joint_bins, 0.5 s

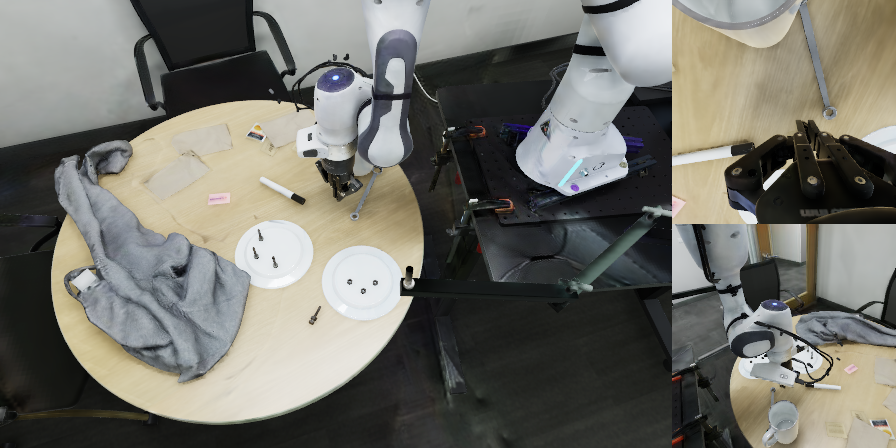R joints -17 44 2 -135 -6 179 -48, 436 -98 60, -2 2 -100, -61 79 3, 12. Camera 546 524 925, -9 -53 -85, -99 16 0

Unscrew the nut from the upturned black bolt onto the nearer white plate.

140 130 129 114 143 144 145 0
